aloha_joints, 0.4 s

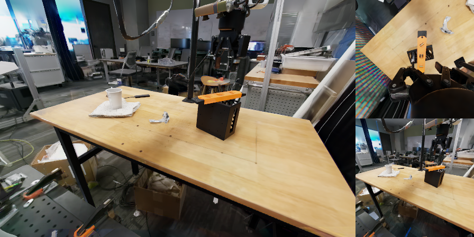R joints -8 23 -18 -83 7 105 7, 627 -251 245, 0 0 -100, 55 84 0, 72. Camera 68 -374 322, 79 42 -44, 48 -88 3
[-0.133, 0.397, -0.311, -1.444, 0.123, 1.826, 0.119, 0.82]

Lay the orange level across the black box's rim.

[-0.135, 0.403, -0.310, -1.436, 0.120, 1.827, 0.115, 0.82]
